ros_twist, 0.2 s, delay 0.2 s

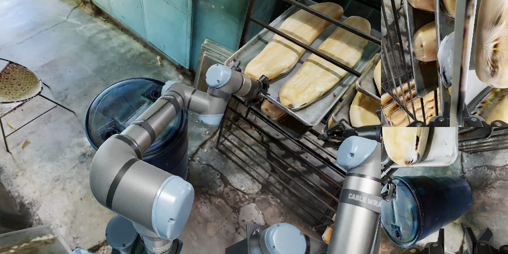R 272 -361 422, 37 43 -82, -52 -63 -57, 30. L 516 -226 334, 31 -71 -63, 51 -43 74, 16. Camera -97 45 1063, 52 2 -85, 6 -100 1

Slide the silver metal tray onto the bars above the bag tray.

right_twist: {linear: {x: 0.000, y: 0.000, z: 0.000}, angular: {x: 0.00, y: 0.00, z: 0.00}}
right_gripper: {position: 0.030}
left_twist: {linear: {x: 0.003, y: -0.002, z: 0.000}, angular: {x: 0.00, y: 0.00, z: 0.00}}
left_gripper: {position: 0.000}
